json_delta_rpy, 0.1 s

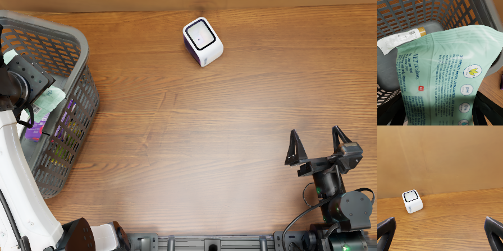R 242 -226 213, 99 12 3, 12 -98 -16, 101. L 295 369 358, 43 24 -87, 71 -68 17, 69. Camera 19 47 907, 34 2 -94, -1 -100 -3

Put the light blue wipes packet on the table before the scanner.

{"left": {"position": {"x": 1.8, "y": -14.1, "z": -2.9}, "rotation": {"roll": 0.0, "pitch": 0.3, "yaw": -0.8}, "grip": 0.64}}
